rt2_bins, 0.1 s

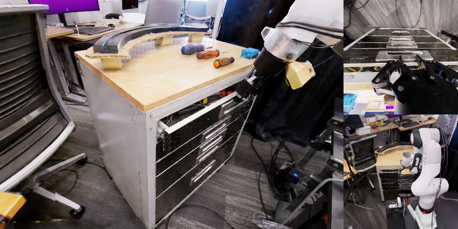R 487 76 -66, 33 -4 -94, 9 100 -1, 47. Camera 341 602 201, 52 -62 -59, -74 -67 6

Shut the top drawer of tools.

0 134 127 128 128 128 128 112
